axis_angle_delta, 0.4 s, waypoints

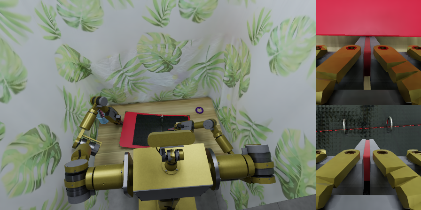R 436 -65 37, 19 81 -56, 97 -23 0, 0. L 534 328 29, -4 -36 -93, -99 12 -1, 0. Camera -193 46 1306, 57 -2 -82, -7 -100 -3

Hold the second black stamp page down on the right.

right position: 0.0 0.0 0.0
left position: 0.0 -0.4 2.1; rotation: -0.87 0.19 -0.45 0.9
